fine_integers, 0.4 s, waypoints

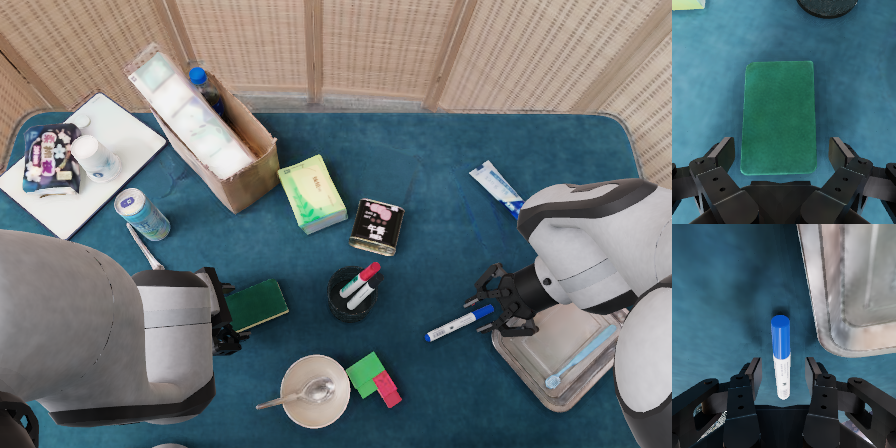R 311 -287 34, -25 52 -82, -90 -44 0, 40. L 296 164 33, 21 -42 -88, -90 -43 -1, 83. Camera 161 -7 865, 36 -1 -93, 4 -100 2
31139,-28674,3449,-23059,14430,7268,3962,29584,16445,3255,23881,-15101,6005,8348

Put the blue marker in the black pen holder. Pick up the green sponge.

31351,-28957,2582,-23235,14342,7293,0,29826,16451,2472,23898,-15081,5944,4350
